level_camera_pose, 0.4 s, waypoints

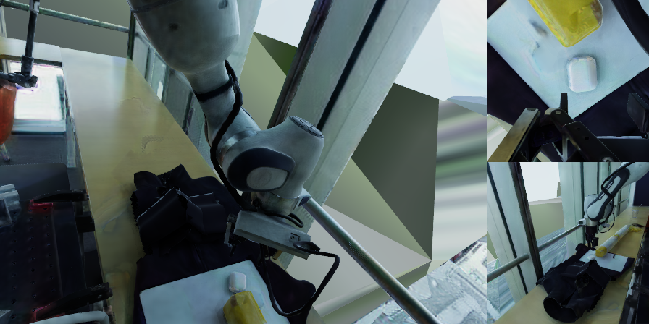R 152 484 433, -2 100 0, -99 -2 13, 64. Camera 608, 15 48 86, 96 -29 0
R538621358498600500401498513064

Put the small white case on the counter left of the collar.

R540621357499600499400499501064
